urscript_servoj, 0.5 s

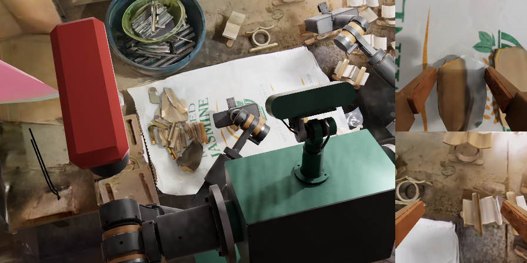R joints 165 -82 50 73 15 -72 -150, 656 -330 163, 62 8 -78, 12 -99 0, 72. L joints -114 -123 141 -82 39 84 -48, 427 19 47, 41 -10 -91, 0 -99 11, 46. Camera -146 279 1524, 34 -8 -94, -23 -97 0
servoj([2.8771, -1.4382, 0.8789, 1.2732, 0.2621, -1.2588, -2.6213]) # right
rq_move(0) # right
servoj([-1.9851, -2.1435, 2.4618, -1.4302, 0.6743, 1.4617, -0.8454]) # left
rq_move(94) # left

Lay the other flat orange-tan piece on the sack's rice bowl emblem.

rq_move(1) # right
servoj([-1.9797, -2.1299, 2.4513, -1.3960, 0.6742, 1.4167, -0.8641]) # left
rq_move(40) # left
